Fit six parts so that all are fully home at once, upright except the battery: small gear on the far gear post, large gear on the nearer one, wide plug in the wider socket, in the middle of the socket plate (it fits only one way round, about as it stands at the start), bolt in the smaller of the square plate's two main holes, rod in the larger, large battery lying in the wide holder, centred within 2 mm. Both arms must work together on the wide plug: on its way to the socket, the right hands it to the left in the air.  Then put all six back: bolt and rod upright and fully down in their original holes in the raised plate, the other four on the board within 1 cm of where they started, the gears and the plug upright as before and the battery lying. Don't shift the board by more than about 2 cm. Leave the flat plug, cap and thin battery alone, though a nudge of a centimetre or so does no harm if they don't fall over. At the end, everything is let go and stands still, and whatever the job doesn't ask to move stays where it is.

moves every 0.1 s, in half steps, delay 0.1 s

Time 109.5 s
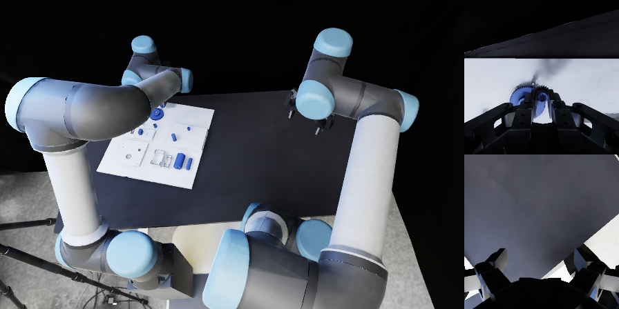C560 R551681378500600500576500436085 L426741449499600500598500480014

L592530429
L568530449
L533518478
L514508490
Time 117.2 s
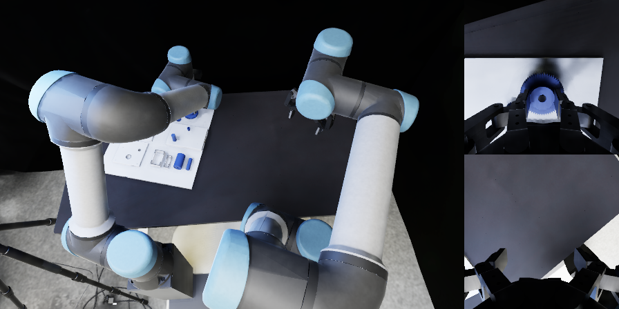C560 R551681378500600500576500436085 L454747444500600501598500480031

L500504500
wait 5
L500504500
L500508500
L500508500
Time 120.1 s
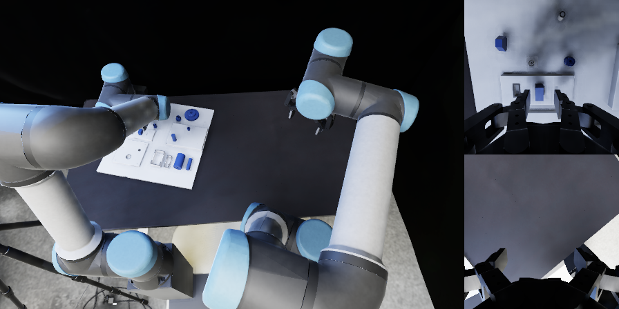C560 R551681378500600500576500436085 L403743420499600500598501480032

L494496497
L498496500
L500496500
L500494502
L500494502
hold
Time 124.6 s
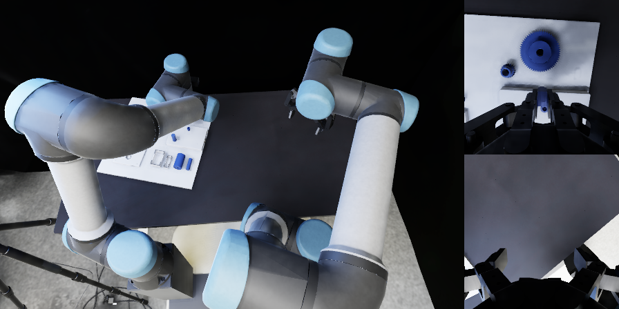C560 R551681378500600500576500436085 L459743431500600501599500486011

L578528516
L535518508
L517510507
hold
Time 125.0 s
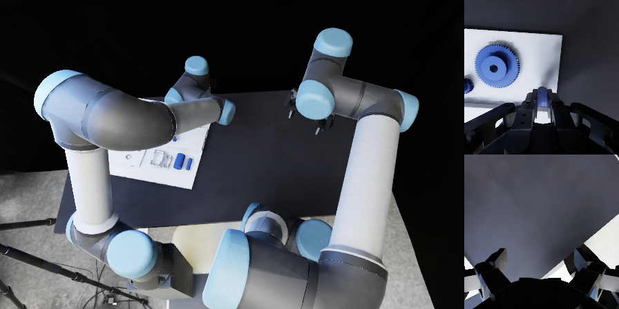C560 R551681378500600500576500436085 L468747432500600500599501486011

hold
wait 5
L500504500
L500508500
L500508500
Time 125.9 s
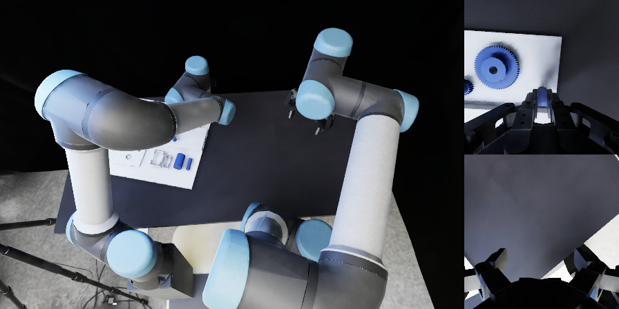C560 R551681378500600500576500436085 L468747433500600501599500486011

L498506498
L498504498500498500515
L498504498500498500515
L498502498500498500515
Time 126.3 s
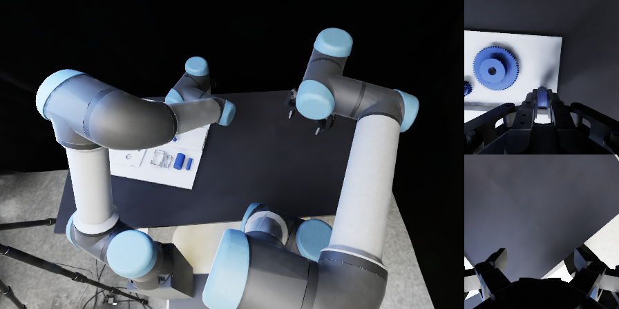C560 R551681378500600500576500436085 L469747433500600501599500487020

L499502496498500500506
hold
hold
hold
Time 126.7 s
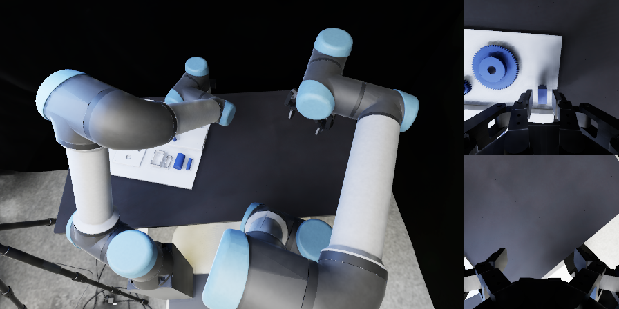C560 R551681378500600500576500436085 L468748433500600500599500487026

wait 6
L500492500
L500484500
L495452493
L490422486502502500500
L466390453502508500534
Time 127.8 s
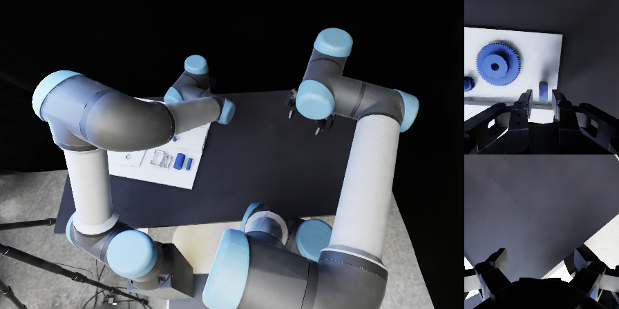C560 R551681378500600500576500436085 L467741431500600500599500487026

L447380423502514500534
L425374389500518500533
L418376379500520500519
L412388372500520500507
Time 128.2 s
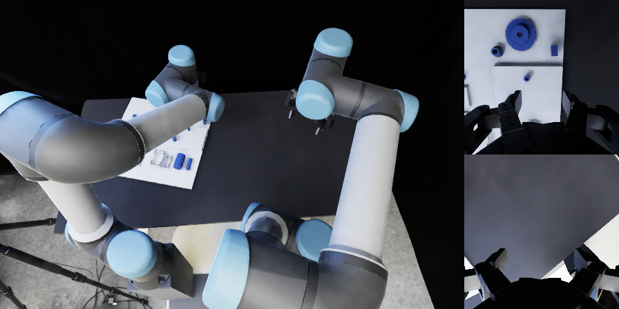C560 R551681378500600500576500436085 L456720414499600500597501477060

L412402370502520498500
L410438370502520498500
L410466370500520498500
L413490374500520500500
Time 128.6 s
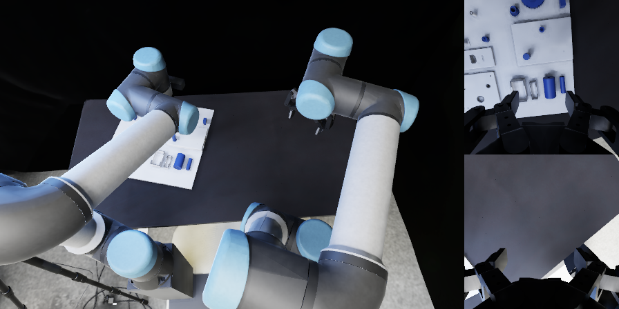C560 R551681378500600500576500436085 L440707391500600500594500465059

L416494379500520500500
L438498407502514500500
L455498435500510500500
L481500472
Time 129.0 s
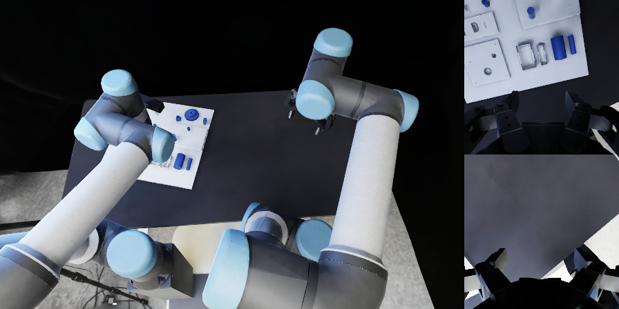C560 R551681378500600500576500436085 L428707373500600500590500457059

L490500488
hold
hold
hold
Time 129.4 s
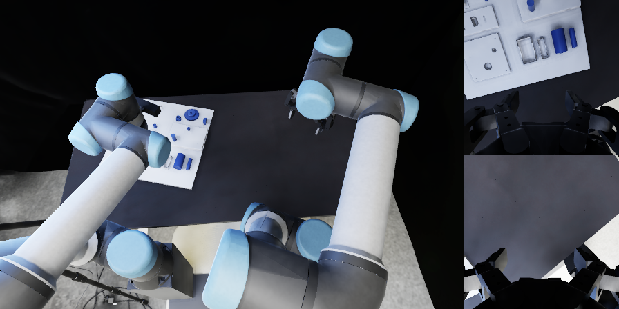C560 R551681378500600500576500436085 L427707371500600500590500456059

hold
hold
hold
hold
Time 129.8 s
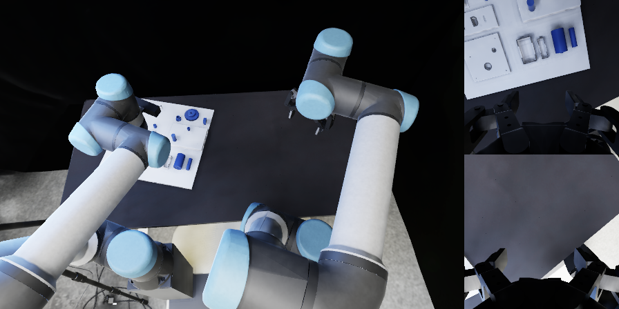C560 R551681378500600500576500436085 L427707371500600500590500456059

hold
hold
hold
hold
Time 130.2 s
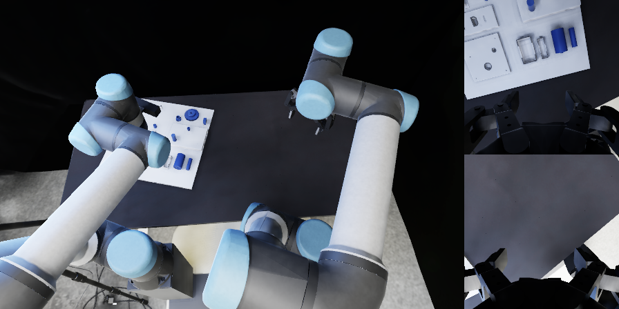C560 R551681378500600500576500436085 L427707371500600500590500456059

hold
hold
hold
hold
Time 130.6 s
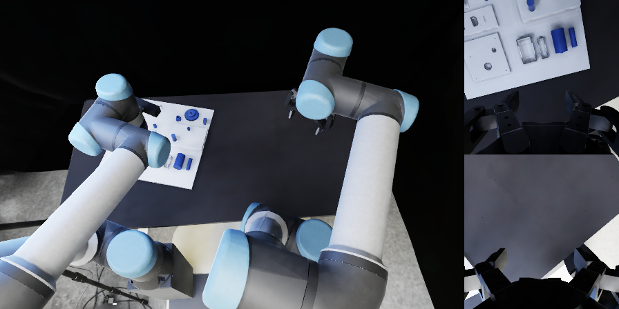C560 R551681378500600500576500436085 L427707371500600500590500456059

done
